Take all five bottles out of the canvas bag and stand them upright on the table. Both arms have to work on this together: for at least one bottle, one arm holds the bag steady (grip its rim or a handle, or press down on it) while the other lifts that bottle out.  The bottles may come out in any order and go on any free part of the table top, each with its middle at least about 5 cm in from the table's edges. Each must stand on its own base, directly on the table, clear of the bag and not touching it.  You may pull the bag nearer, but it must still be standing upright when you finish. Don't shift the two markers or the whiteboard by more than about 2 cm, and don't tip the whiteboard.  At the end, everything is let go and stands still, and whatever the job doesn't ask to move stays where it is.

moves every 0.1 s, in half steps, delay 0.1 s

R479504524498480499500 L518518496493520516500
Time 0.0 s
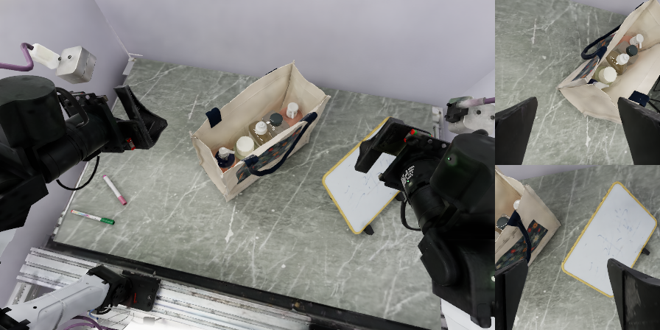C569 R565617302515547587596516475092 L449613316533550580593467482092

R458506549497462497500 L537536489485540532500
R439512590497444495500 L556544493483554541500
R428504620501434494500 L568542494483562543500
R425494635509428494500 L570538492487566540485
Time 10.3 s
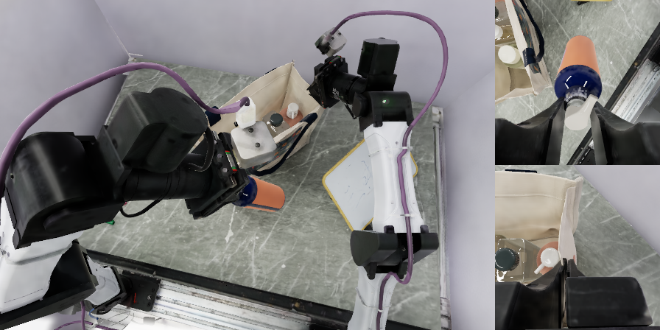C569 R538647360446548569578499562005 L495613281565574519535494407028

R499498504 L544638504490490545490
R499498504 L547646505494492543490
R499498504 L551650506497494538490
R499498502 L554646510500496527490
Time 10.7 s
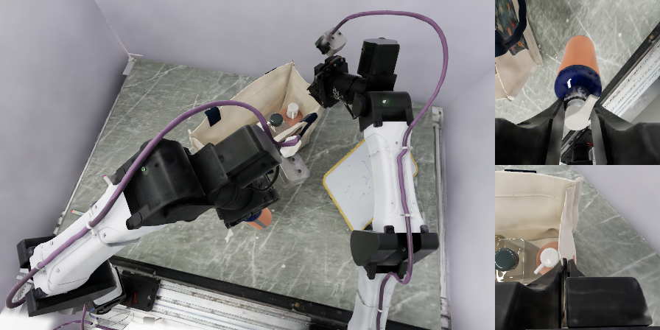C569 R538647360446548569578499562005 L498635278540591512538496408028

R499498502 L557638515501498514490
L545614518
L537594518507496494490
L526570514508496492490
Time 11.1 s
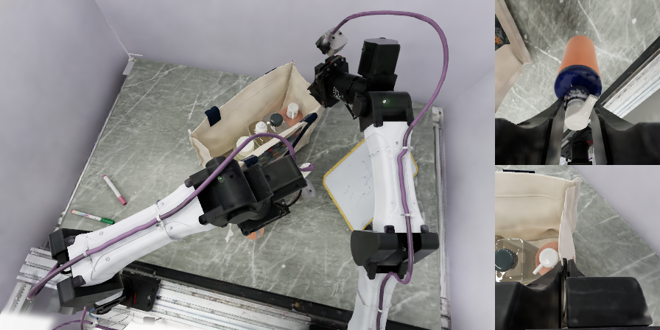C569 R538647361446548569578499562005 L501657277525597507539497408028

R496498501 L517546510508498490490
R496498499 L512524507508498490490
R496498499 L507512504506498490490
R496498499 L505508503504498493490
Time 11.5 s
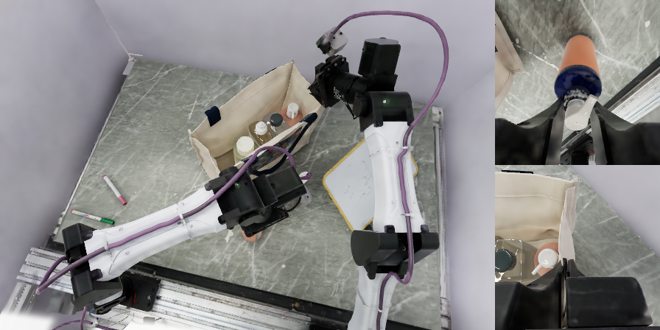C569 R538647361446548569579498562005 L501669277521598507539498408028

R496498499 L502508501505498495490
R496498499 L502508501
R496498499 L502508501
R496498499 L505506503
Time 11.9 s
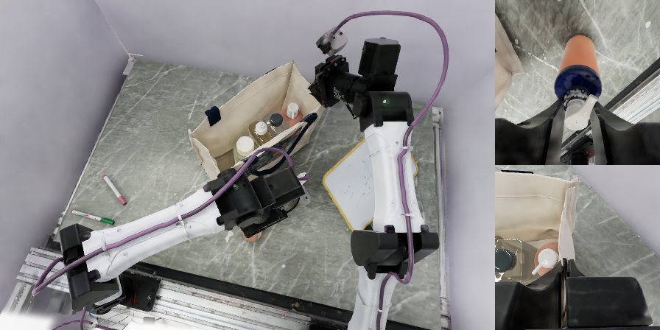C569 R538647361446548569579498562005 L501669277522597507539498408028

R496498499 L505506503
R496498499 L505506503
R496498499 L505506503
L505506503
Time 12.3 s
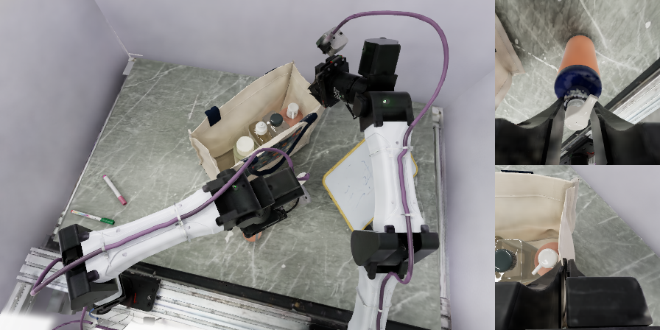C569 R538647361446548569579498562005 L501669277522597507540498408028

L505506503
L505506505
L505506505
L505506505
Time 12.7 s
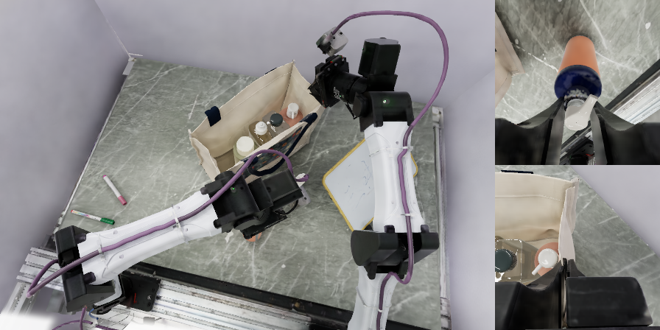C569 R538647361446548569579499562005 L500669277523597508540498408028

L505506505
L505506505
L505506505500500500532
L503506503500502500532
L503506503500502502529
L493506496497502505500
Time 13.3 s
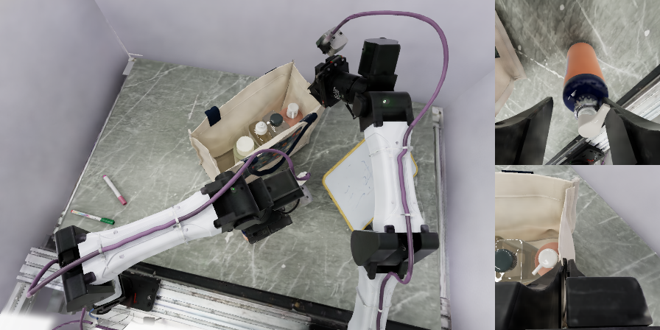C569 R538647361446548569579499562005 L502669278526596510540499408058

L488506493496502507500
L488506493496502507500
L488506493496502507500
L467482483492502516500
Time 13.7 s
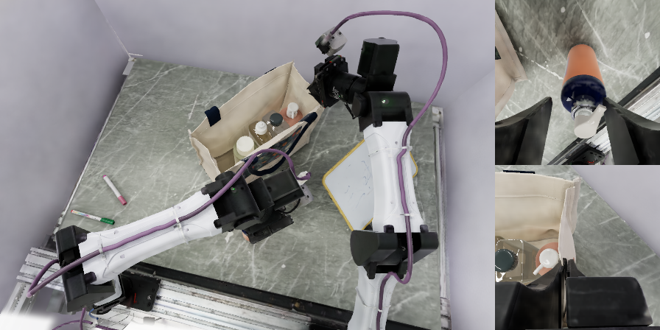C569 R538647361446548569578499562005 L502669278526596511540499408059

L449456475489500523500
L461416483492502516500
L479388491497502505500
L496372511504500489500
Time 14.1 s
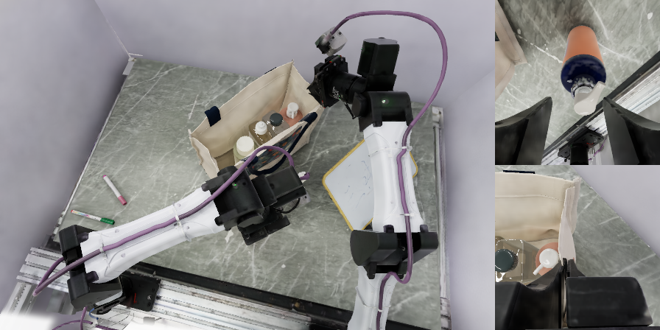C569 R538647361446548569578499562005 L499663277519598508540499408059

L500370525509500479500
L502366561518496463500
L506362595525492451500
L497386634527486448505
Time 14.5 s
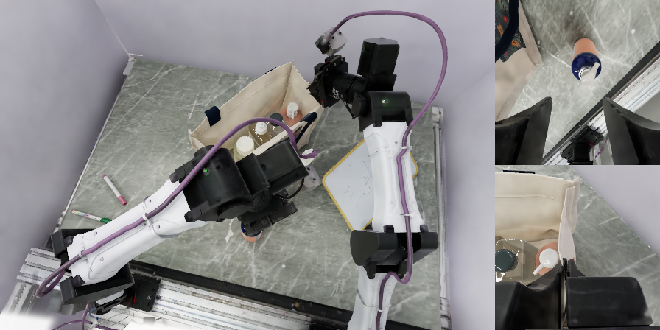C569 R538647361446548569578499562005 L502643282533593515541500409059

L494406656525484449505
L490448659521486458505
L490460657522488462500
L497476634521492466500
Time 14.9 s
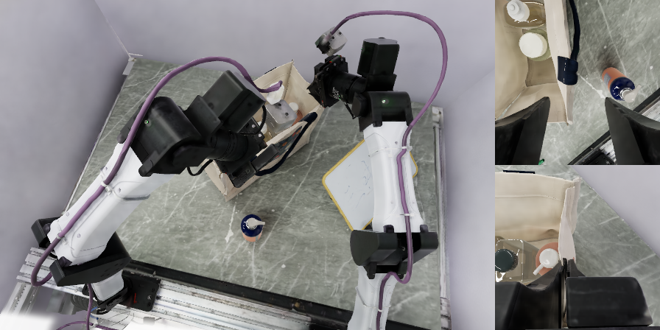C569 R538647361446548569578499562005 L497633306546584530553500415064

L500490613518496473500
L503498582512498481500
L502490561512500483500
L509482539511502485500
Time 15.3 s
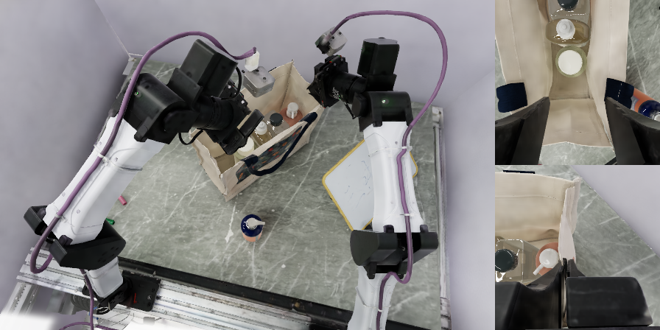C569 R538647361446548569578499562005 L492635322549579536559500420064

L514484523509504488500
L515480513508504490500
L514480509508504490500
L514482509506504490500
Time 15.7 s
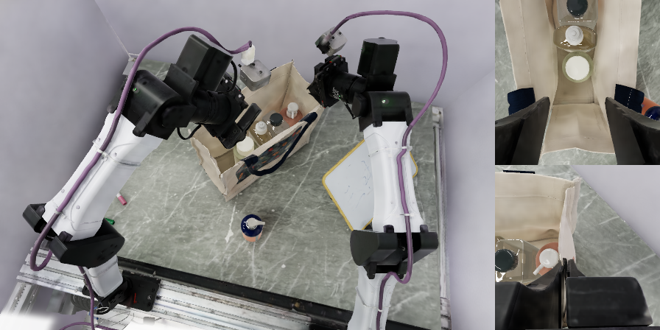C569 R538647361446548569578499562005 L492635325550578538560500420064

L514482509506504490500
L512482507506504490500
L508486506504502493500
L503488505503502495500
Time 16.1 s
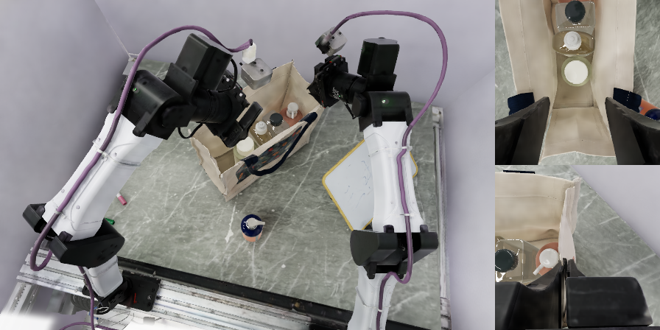C569 R538647361446548569578499562005 L493634326553576538559500419064

L499492502
L496494501
L498494499
L500494498
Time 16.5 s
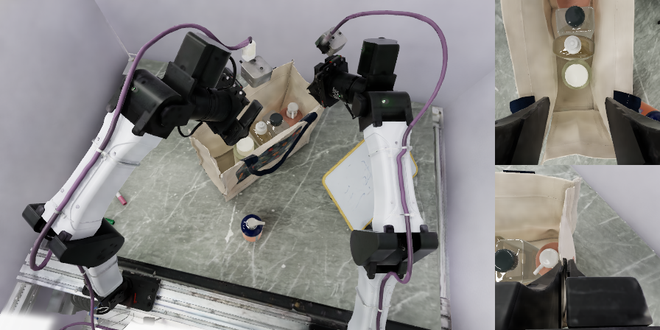C569 R538647361446548569578499562005 L494634326554575538558499419064

L500496498
L500496498
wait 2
L522518524507500494500
L545536549516500488500
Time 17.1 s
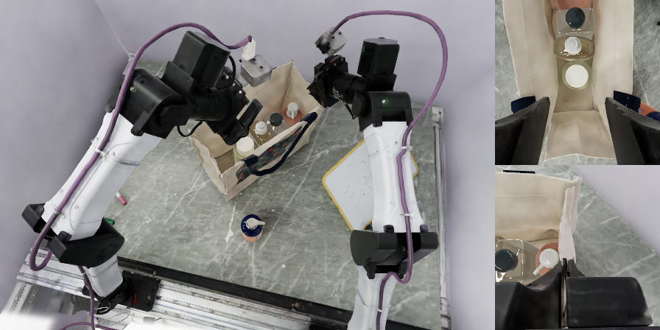C569 R538647361446548569578499562005 L494633327555574539558500419064

L545594551509500494500
L534634541502500501500
L521632520501500504500
L514616509503502503500
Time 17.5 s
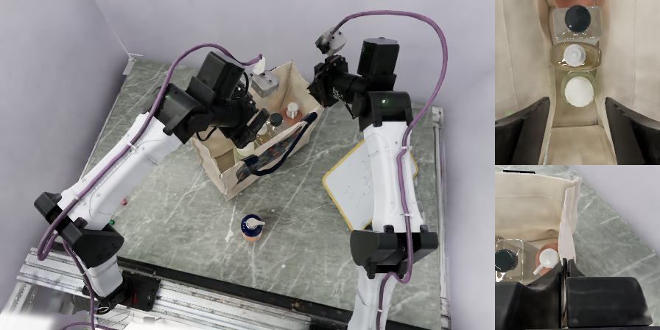C569 R538647361446548569578499562005 L498652331553577536558499419064

L509584504506500501500
L502558501508500498500
L499534502508498498500
L496520499506498499500
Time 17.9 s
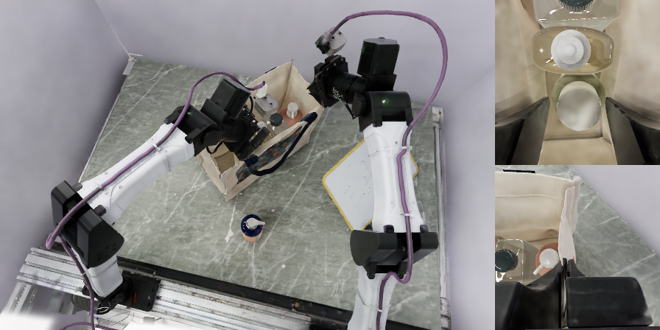C569 R538647361446548569578499562005 L498670331550580533558498418064

L496500499508498498500
L496492499508498498500
L495488497506500499500
L493488497
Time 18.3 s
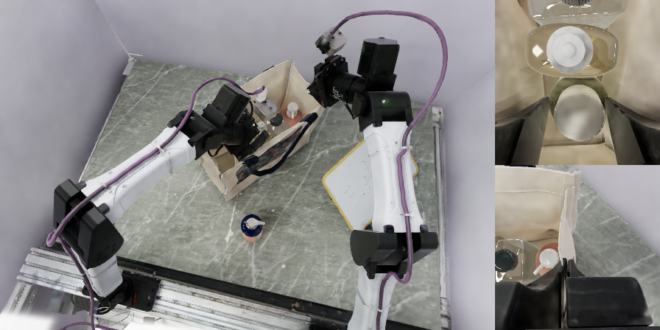C569 R538647361446548569578499562005 L498673331550580533558498418064

L493488496
L495488495
L496492499
hold
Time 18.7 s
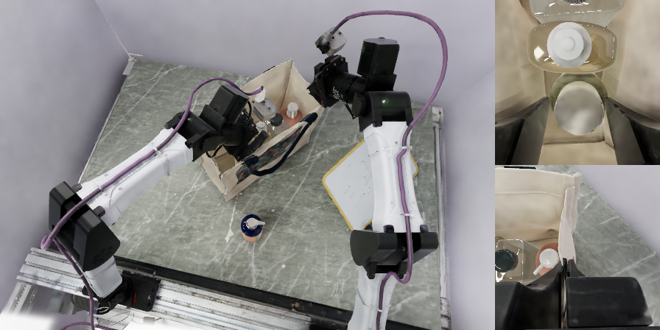C569 R538647361446548569578499562005 L497671331551579535558499418064

L500504500
L500508498
L500508498
L500508498
L500506498
L500504498
L500504498
L501504498
L500504498
L500504500
L500504500
L500504500
L500504498
hold
L501504498
L500504500
hold
L500504500500500502460
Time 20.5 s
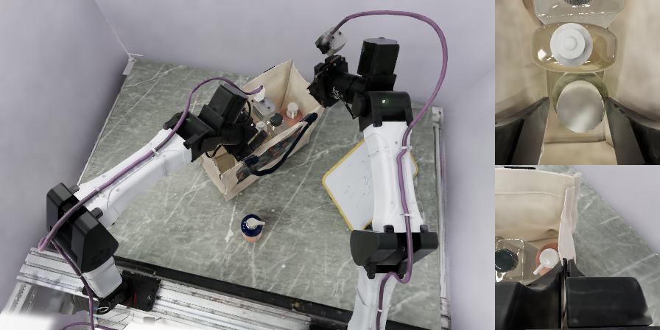C569 R538647361446548569578499562005 L497671331551579536558500418064

L500504500499500502460
L500504500500500502460
L498502500500498500460
L499502502500498500460
